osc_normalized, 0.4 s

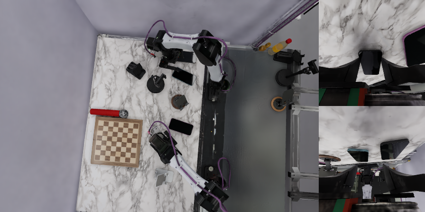R 242 -406 62, -34 11 -93, -27 -96 -1, 86. L 281 94 17, 13 -14 -98, -70 -71 1, 71. Camera 333 -54 1054, 1 -8 -100, -100 -8 0

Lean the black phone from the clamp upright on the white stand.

[0.023, -0.260, -0.045, 0.000, 0.021, 0.185, -1.00, 0.005, 0.027, 0.216, -0.014, -0.029, 0.030, 0.32]
